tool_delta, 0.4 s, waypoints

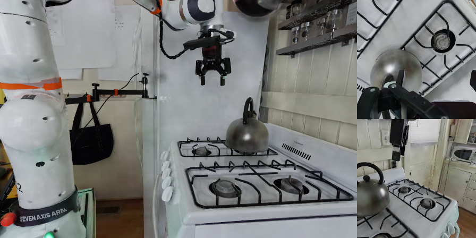R 140 -14 738, 9 99 13, -73 -3 68, 89. Camera 293, 0 17 99, 100 -2 0

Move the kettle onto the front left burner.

R344411532514483477500
